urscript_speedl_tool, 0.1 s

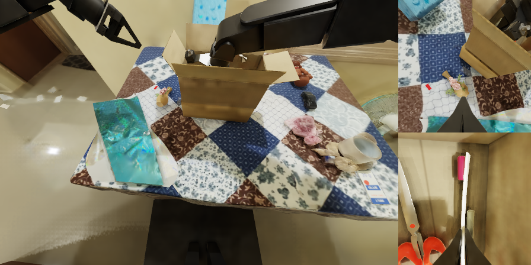R 54 317 411, -11 94 32, 15 -30 94, 4. L -183 195 411, 58 79 20, 52 -17 -84, 0. Base. Camera 435, 0 87 50, 100 -1 0

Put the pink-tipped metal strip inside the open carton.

speedl(in_tool([0.012, 0.005, -0.010, -0.01, 0.04, 0.01]), a=5) # right
rq_move(179) # right
speedl(in_tool([0.000, 0.000, 0.000, 0.00, 0.00, 0.00]), a=5) # left
rq_move(255) # left
set_base([0.000, 0.000, 0.00])
